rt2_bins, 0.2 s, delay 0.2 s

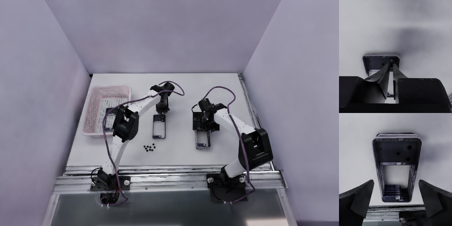R 267 -209 73, 26 -1 -97, -6 -100 0, 91. L 408 28 38, 27 -1 -96, 3 -100 1, 9. Camera -158 5 961, 52 -2 -85, -3 -100 1

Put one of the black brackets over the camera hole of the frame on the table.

0 128 128 128 128 128 128 0 129 129 127 128 128 128 255
